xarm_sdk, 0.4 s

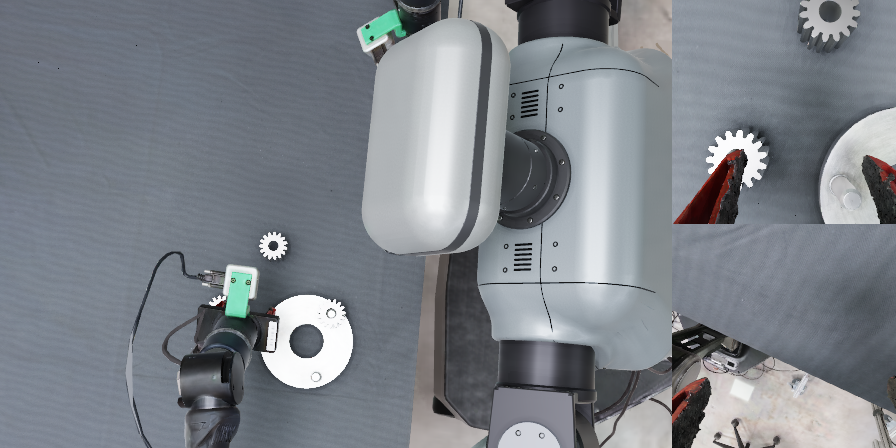R 111 -288 72, -12 18 -98, 37 -91 -21, 92. L 334 120 61, -4 -41 -91, -100 6 1, 64. Camera 202 187 1257, 1 -17 -99, -100 -9 0
right.set_servo_cartesian([110.6, -287.9, 71.9, -167.9, 2.7, 22.6])
right.set_gripper_position(844)
left.set_servo_cartesian([333.7, 120.4, 61.2, 179.2, -24.5, -93.1])
left.set_gripper_position(586)

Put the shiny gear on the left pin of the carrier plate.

right.set_gripper_position(843)
left.set_servo_cartesian([360.5, 119.7, 61.5, 179.6, -24.6, -93.2])
left.set_gripper_position(591)
